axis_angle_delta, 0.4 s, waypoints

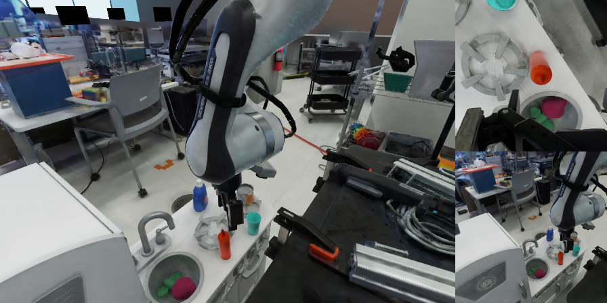R 524 88 174, -4 1 -100, -85 53 4, 87. Camera 239 421 642, 56 -65 -52, -76 -65 0

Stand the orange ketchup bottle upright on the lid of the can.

position: 1.1 -0.3 -0.3; rotation: -0.20 -0.77 0.60 2.6
